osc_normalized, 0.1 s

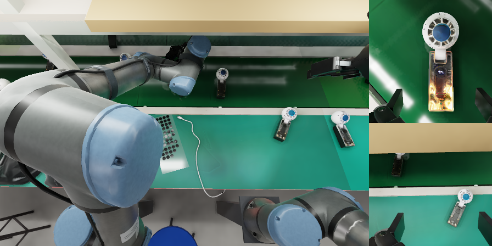R 370 -365 415, 45 0 -89, 0 -100 0, 88. L 599 37 87, 25 27 -93, 72 -69 -1, 87. Camera 79 -2 764, 40 1 -92, 1 -100 0

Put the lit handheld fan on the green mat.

[0.000, 0.000, 0.000, 0.000, 0.000, 0.000, -1.00, 0.012, 0.004, -0.039, 0.000, -0.004, 0.000, -0.89]
